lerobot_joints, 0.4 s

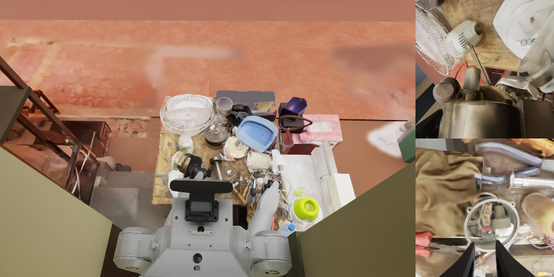R joints 8 7 -22 100 89 21 91, 382 -344 116, 1 7 -100, 100 -5 1, 20. L joints -3 1 -24 -119 -119 5 90, 486 97 341, 55 27 -79, -83 30 -47, 80. Camera -106 -38 1623, 51 3 -86, 2 -100 -2
{"right_j1.pos": 7.8, "right_j2.pos": 6.5, "right_j3.pos": -21.7, "right_j4.pos": 100.2, "right_j5.pos": 89.0, "right_j6.pos": 20.7, "right_j7.pos": 90.8, "right_grip.pos": 23, "left_j1.pos": -3.2, "left_j2.pos": 1.3, "left_j3.pos": -24.3, "left_j4.pos": -119.1, "left_j5.pos": -119.1, "left_j6.pos": 5.3, "left_j7.pos": 89.7, "left_grip.pos": 89}

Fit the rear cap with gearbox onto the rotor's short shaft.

{"right_j1.pos": 7.8, "right_j2.pos": 6.5, "right_j3.pos": -21.7, "right_j4.pos": 100.2, "right_j5.pos": 89.0, "right_j6.pos": 20.7, "right_j7.pos": 90.8, "right_grip.pos": 22, "left_j1.pos": -3.1, "left_j2.pos": 1.6, "left_j3.pos": -23.1, "left_j4.pos": -119.0, "left_j5.pos": -118.2, "left_j6.pos": 4.9, "left_j7.pos": 89.0, "left_grip.pos": 43}
